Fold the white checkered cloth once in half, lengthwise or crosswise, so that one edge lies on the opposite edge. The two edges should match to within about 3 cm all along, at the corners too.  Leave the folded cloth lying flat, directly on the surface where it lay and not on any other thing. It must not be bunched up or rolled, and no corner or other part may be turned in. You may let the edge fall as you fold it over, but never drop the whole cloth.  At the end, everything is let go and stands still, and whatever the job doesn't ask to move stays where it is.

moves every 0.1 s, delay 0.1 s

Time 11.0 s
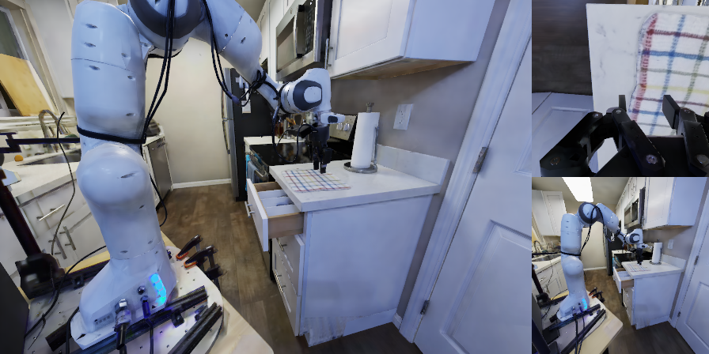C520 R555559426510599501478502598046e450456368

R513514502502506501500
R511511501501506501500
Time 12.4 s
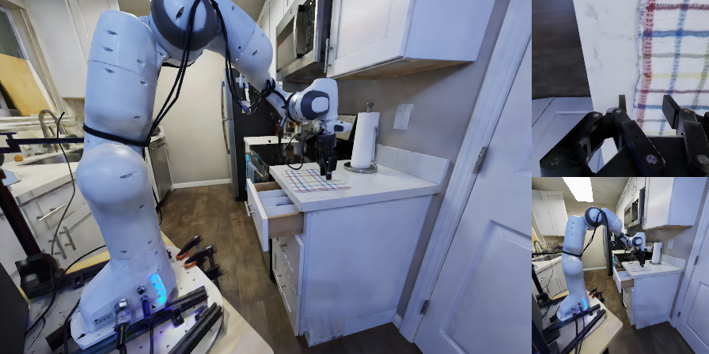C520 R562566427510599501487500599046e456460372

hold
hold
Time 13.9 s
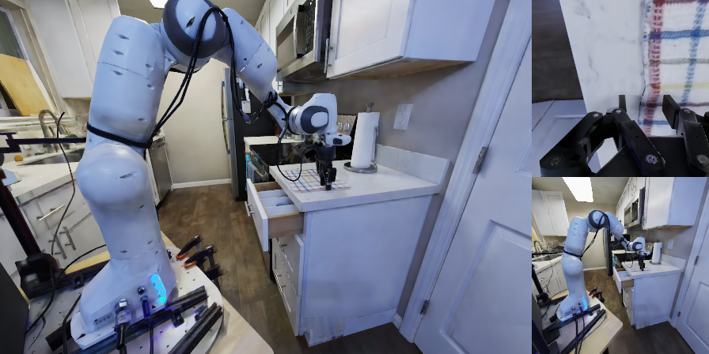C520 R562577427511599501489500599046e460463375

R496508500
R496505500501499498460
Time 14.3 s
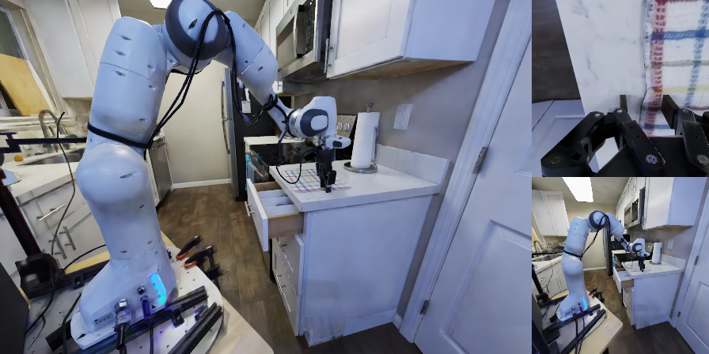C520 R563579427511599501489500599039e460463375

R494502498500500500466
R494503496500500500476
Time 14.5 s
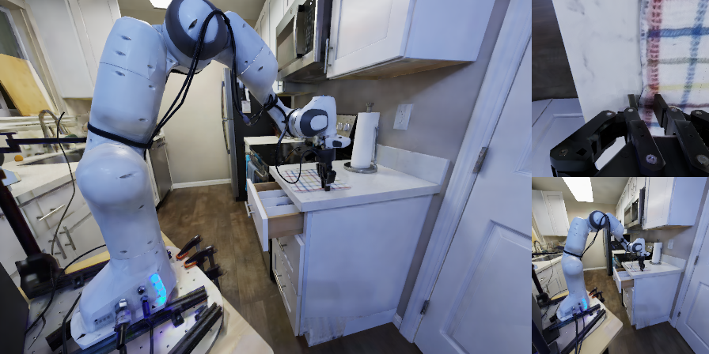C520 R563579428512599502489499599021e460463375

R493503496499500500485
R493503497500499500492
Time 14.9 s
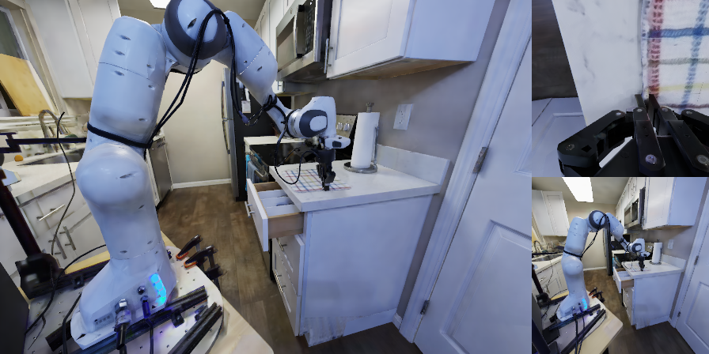C520 R563579427513599502489499599009e460463375

R494502498
R495502498
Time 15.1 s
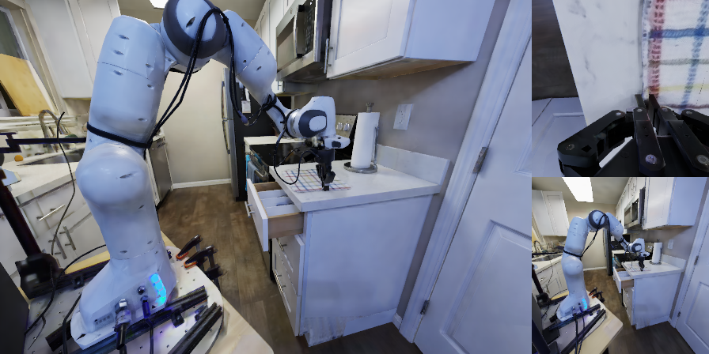C520 R562579427513599503489499599009e460463375

R496502499
R497502499
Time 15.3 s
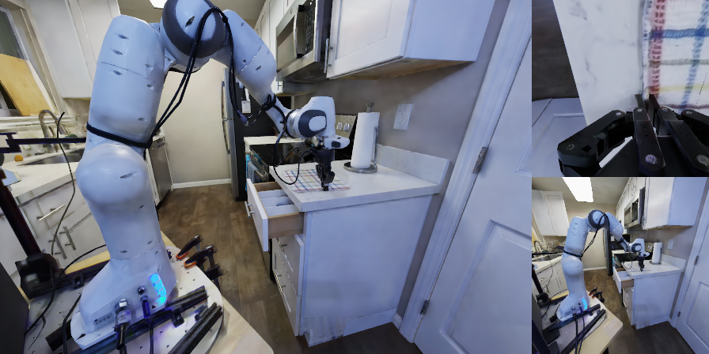C520 R562579427513599503489499599009e459463375

R498502499
R498502499
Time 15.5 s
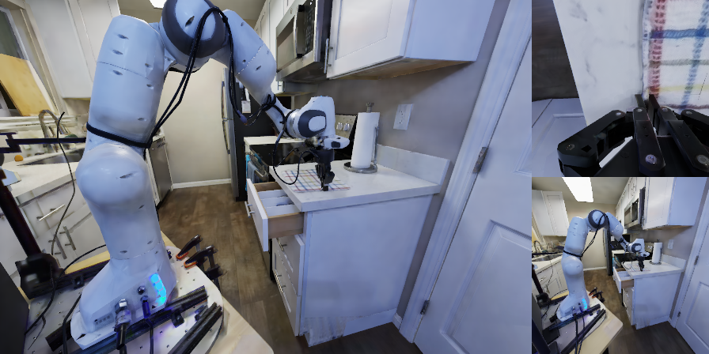C520 R562579427512599502489499599009e459463375

R499501499
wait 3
R499484501
R499467503
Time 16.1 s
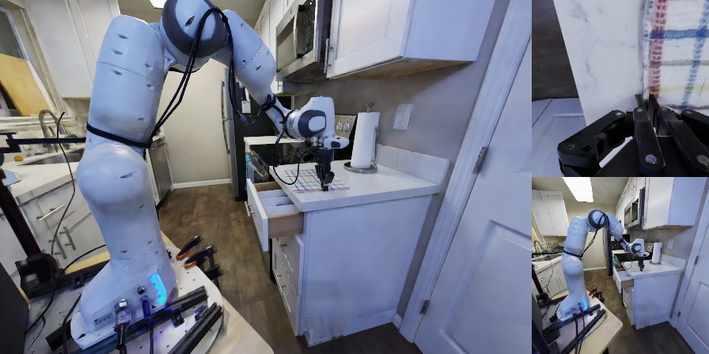C520 R562579427512599502488499599009e459462374

R499446513
R503427524
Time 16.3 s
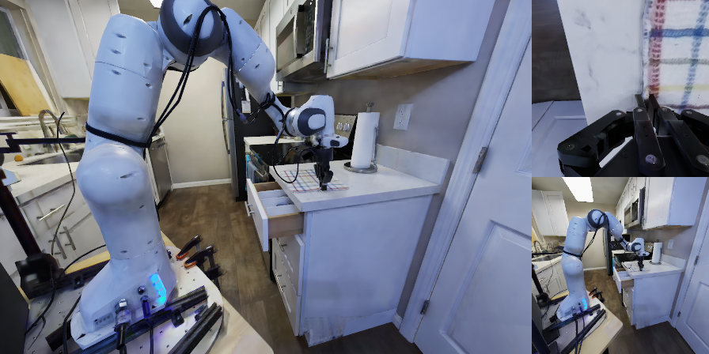C520 R559577427510599501488500599009e458462374

R506418540502501497492
R509435534502502496492
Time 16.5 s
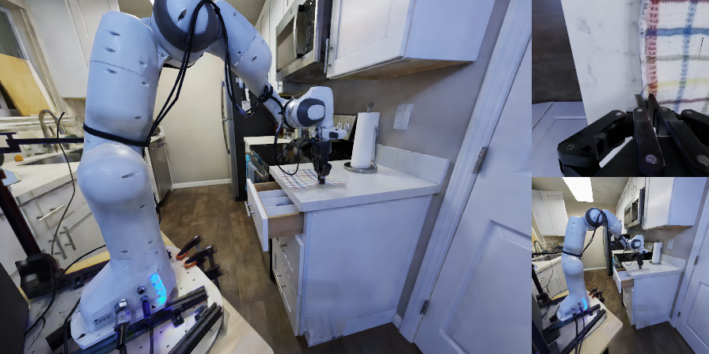C520 R558569429509600500487501599009e456460373

R510440541502502496492
R511454543501502497492
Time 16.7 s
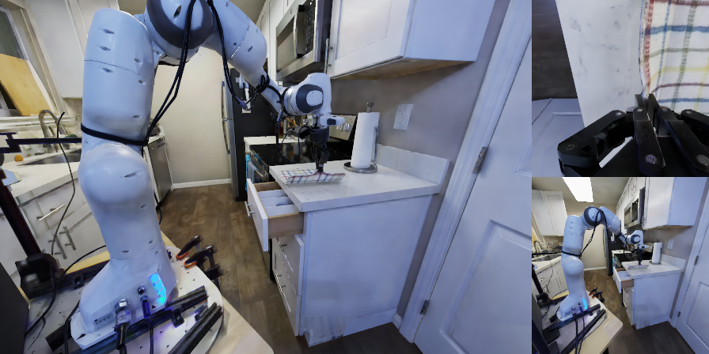C520 R556560434509600501486500599009e453459373

R511459548501503497492
R512464552501503497492
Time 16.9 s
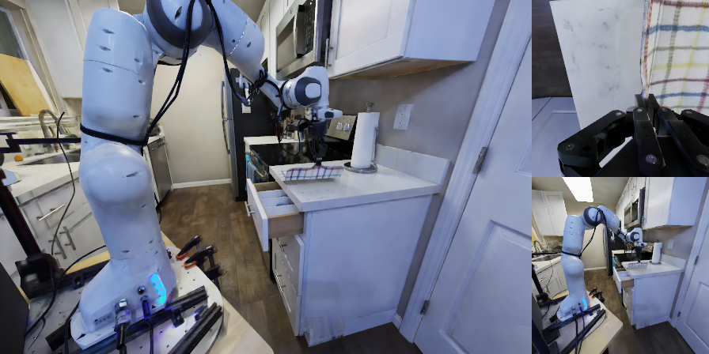C520 R555554439509600501486500599009e453459373

R515473544501503497492
R516480546501502497492
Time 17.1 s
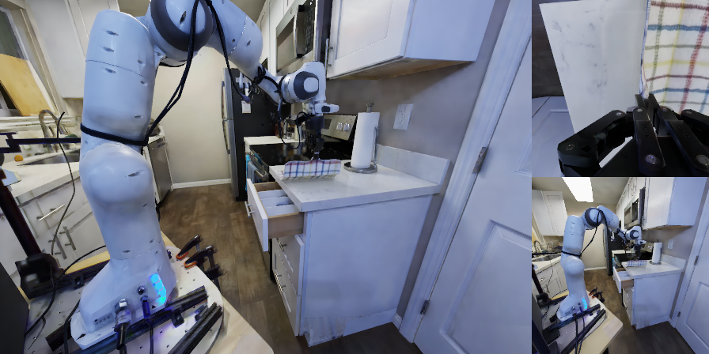C520 R554550446509600501486501599009e453460375

R516484549501502497492
R515485554502502497492
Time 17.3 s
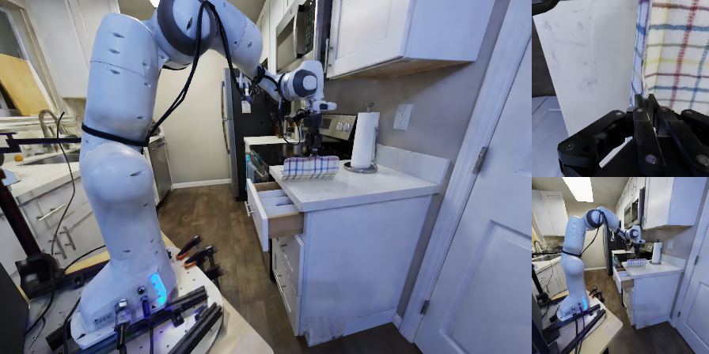C520 R553548451509600500486501599009e454461378

R515486547502503497492
R514491548502503497492
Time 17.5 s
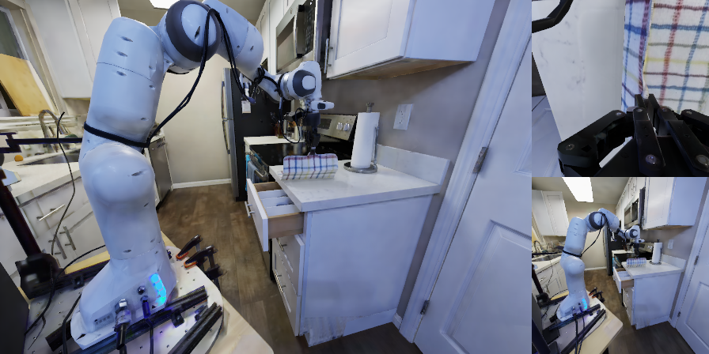C520 R553548457509600500486501599009e455463380

R514496550502503497492
R513500555502502497492
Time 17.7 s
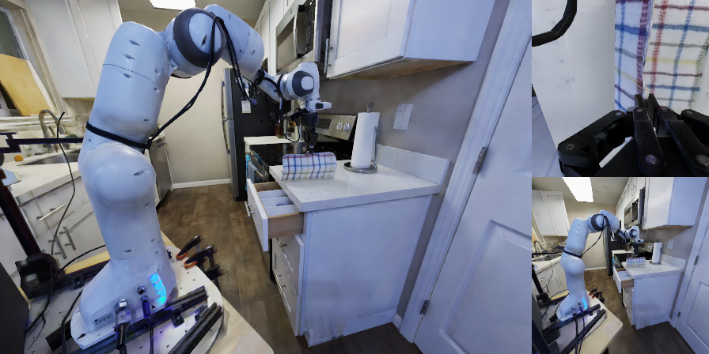C520 R552548462509600500486501599009e457466383

R514500547502502497492
R514505546502502497492
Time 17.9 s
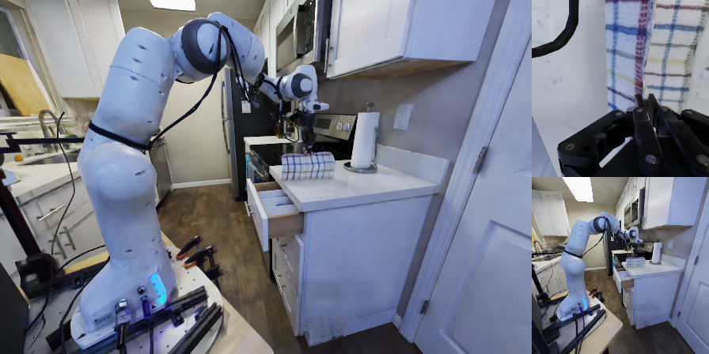C520 R552549469509600500486501599009e458469387

R514510545502502497492
R514515548502503497492
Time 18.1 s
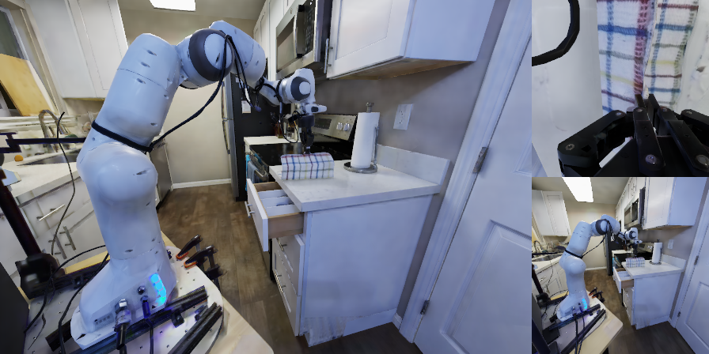C520 R551552474509600500486501599009e460472390

R514511541502503497492
R514517539502502497492
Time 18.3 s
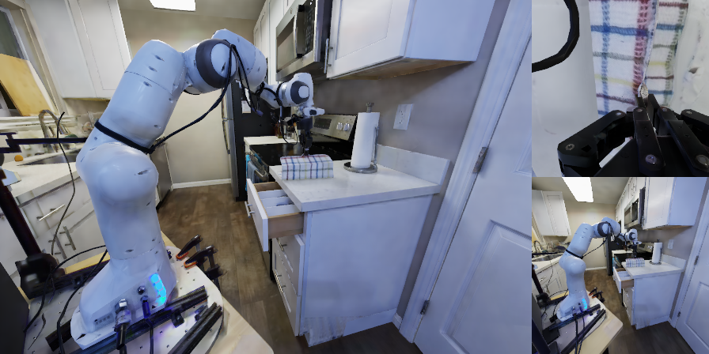C520 R551555479509600500486501599009e461476393

R513521537502502497492
R513525536503502497492
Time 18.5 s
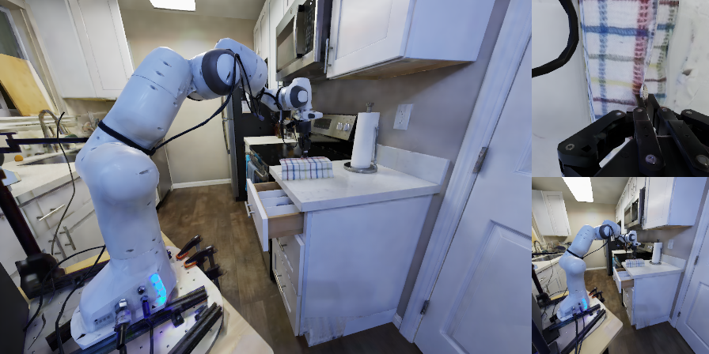C520 R551559483509600499486502599009e463480396

R513520532503502497492
R514519527503502497492
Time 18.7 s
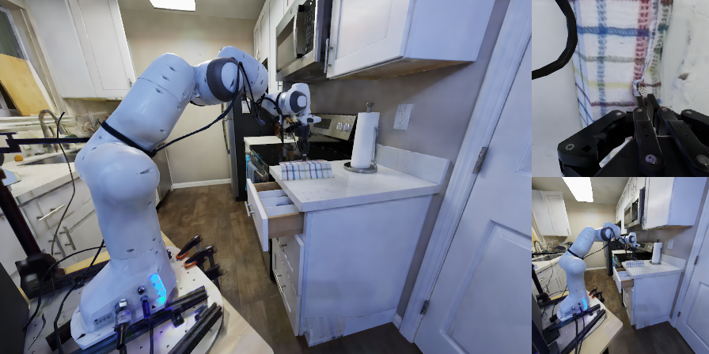C520 R550564486509600499486503599009e464483399

R515516524504503496492
R516514521504503496492
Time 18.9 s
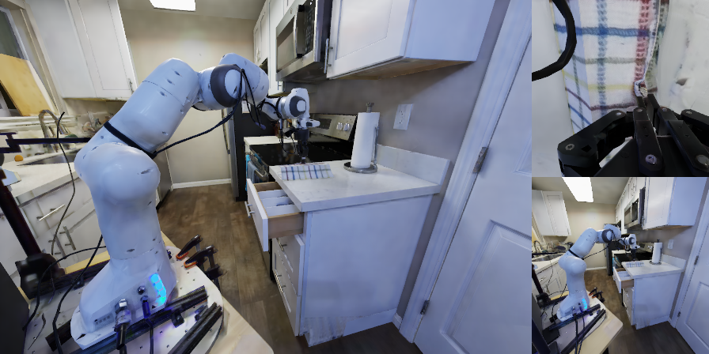C520 R550569488508600498486503599009e465487401

R515511519505502496492
R515508518505502496492
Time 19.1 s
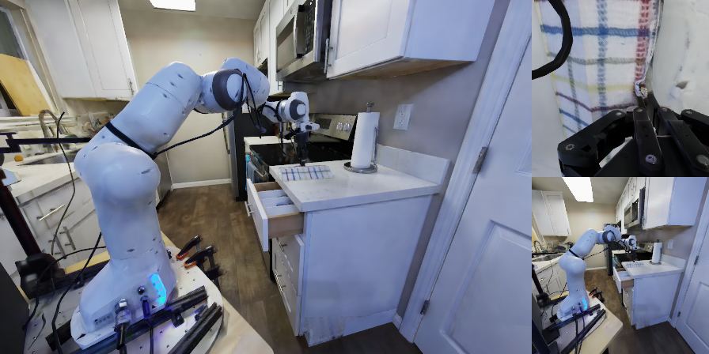C520 R550572490509600498487503599009e465489402

R515505516505502496492
R514502516504502496492
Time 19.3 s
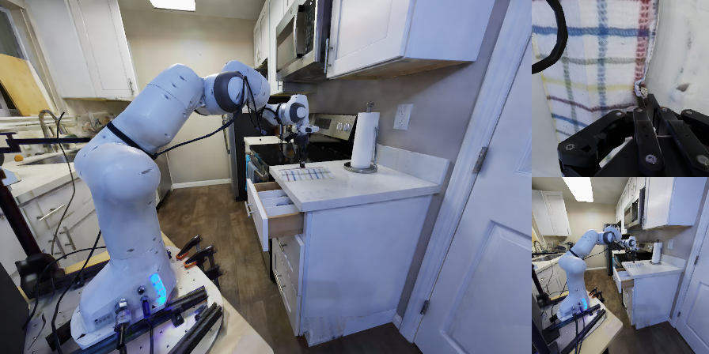C520 R550575490509600498486503599009e466490402

R514501516504502497492
R513501516504502497492
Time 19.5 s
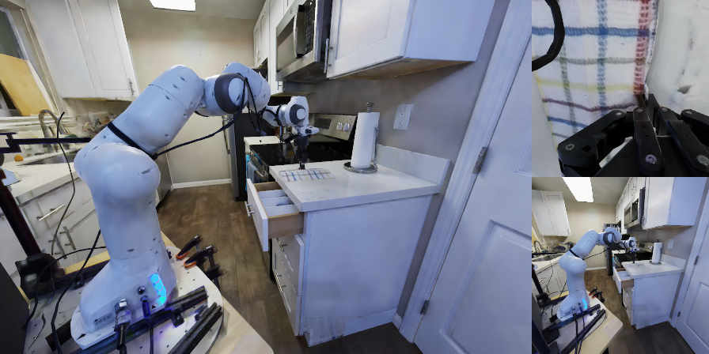C520 R550576491509600498486503599009e466491403

R513502516505502497492
R513500515505502496492
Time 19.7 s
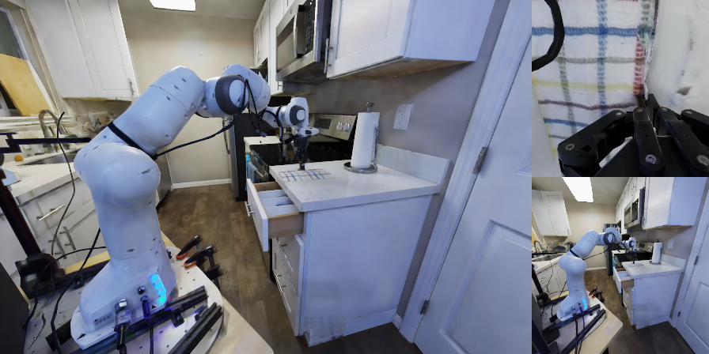C520 R550577491509600498486503599009e466492403

R513497514505502496492
R513496513504502497492
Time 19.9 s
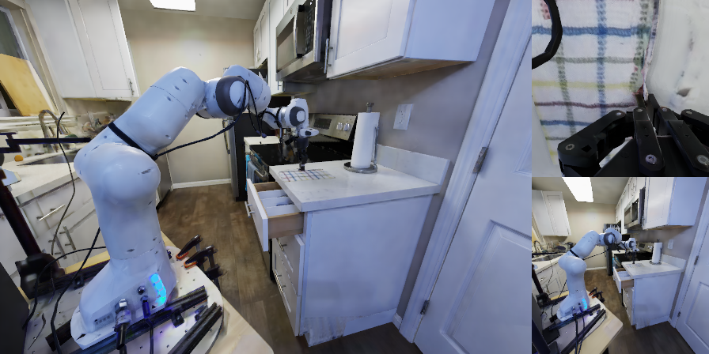C520 R550578492509600498486503599009e466492403

R513495512504502497492
R513495512504502497492
